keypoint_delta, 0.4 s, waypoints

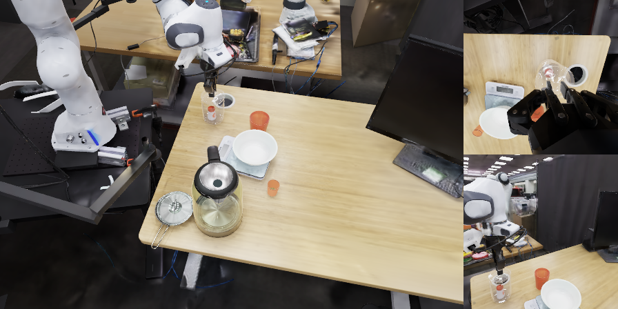R -68 833 932, 0 100 0, 18 0 98, 27. Camera 974, 0 79 61, 100 -1 0

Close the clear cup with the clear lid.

R498506499505500527495500474
